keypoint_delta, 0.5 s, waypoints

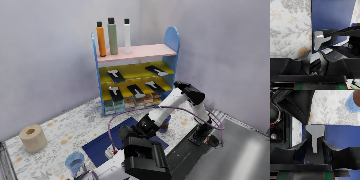R -71 707 416, -54 65 -53, -70 -1 71, 44. L -106 717 351, 8 66 75, 54 -66 52, 26. Camera 750, 0 54 84, 100 0 0

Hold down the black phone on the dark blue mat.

R514535508523520508517524516 L504507505493502499499494505
